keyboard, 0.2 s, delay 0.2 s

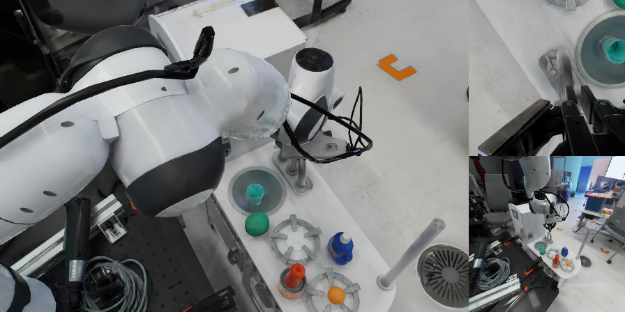R 165 924 591, 6 100 4, -100 6 1, 11. Camera 1133, 0 84 54, 100 0 0

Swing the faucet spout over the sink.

> d9 f13 w1 q4 x11
